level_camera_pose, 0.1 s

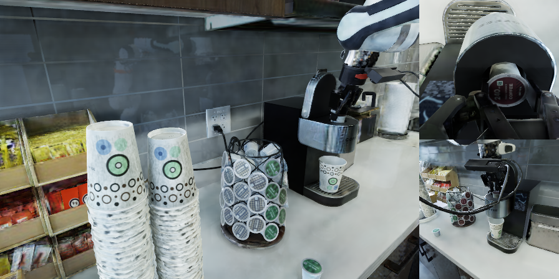R 419 202 800, -12 97 19, -84 0 -54, 47. Camera 514, -1 32 95, 100 4 0
R605550450488597519416500446047

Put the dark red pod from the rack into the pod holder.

R605551451487597519416500445037
